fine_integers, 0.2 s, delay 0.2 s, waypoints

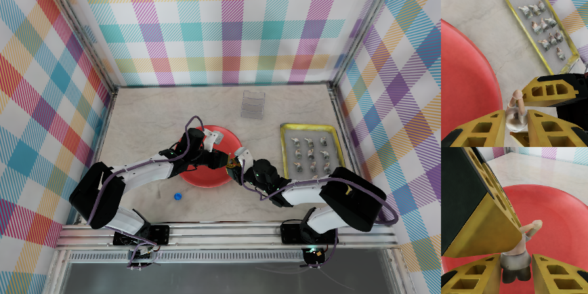R 244 -28 115, 64 69 -34, 71 -70 -8, 23. L 255 -8 137, 25 -79 -56, -56 -59 58, 17. Camera -168 -3 946, 50 2 -86, -1 -100 -2
24392,-2794,11493,-20781,-8032,-14000,2298,25541,-766,13665,21702,-5397,6203,1698

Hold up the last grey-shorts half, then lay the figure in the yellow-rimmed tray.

24556,-2665,11866,-20645,-8019,-14117,0,25611,-640,13670,21737,-5340,6230,4372
